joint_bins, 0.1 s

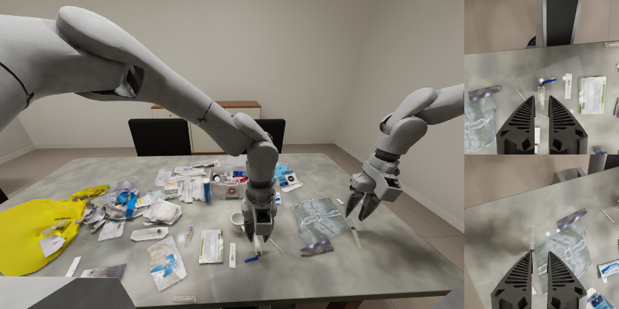R joints 46 -55 -159 -78 -25 60 26, 208 -421 92, 1 6 -100, 25 97 6, 40. L joints -29 10 126 -107 -9 -3 -51, 136 -62 66, 6 -6 -100, 3 100 -5, 36. Base. Camera -242 26 574, 89 0 -46, 0 -100 0

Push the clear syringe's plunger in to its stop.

126 127 128 128 130 124 134 89 123 135 131 113 137 138 137 81 128 128 128
